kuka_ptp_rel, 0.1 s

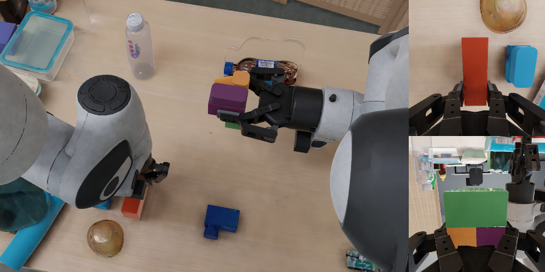R joints 17 26 -19 -131 94 82 -20, 480 -5 209, 0 100 0, -100 0 1, 59. L joints -3 6 -11 -160 5 167 117, 363 147 50, 1 0 -100, 1 100 0, 30. Camera 76 -33 897, 42 7 -90, 17 -99 0

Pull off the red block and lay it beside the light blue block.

R: GRIP(19.5)
L: PTP_REL {A1 -0.24, A2 0.35, A3 0.31, A4 0.10, A5 0.19, A6 0.26, A7 -0.12}
L: GRIP(0.3)
